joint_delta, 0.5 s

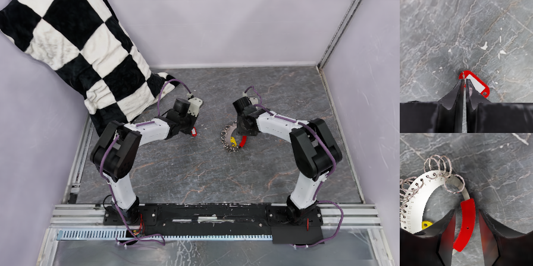R joints 28 104 62 -24 16 28, 349 -149 21, 48 -4 -87, -7 -100 1, 30. L joints -30 104 57 1 2 3, 377 84 30, 57 -37 -73, -54 -84 0, 2. Camera -167 14 956, 48 3 -88, 1 -100 -3

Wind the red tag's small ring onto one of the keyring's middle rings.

R501476517458490507501 L484524563416493496498
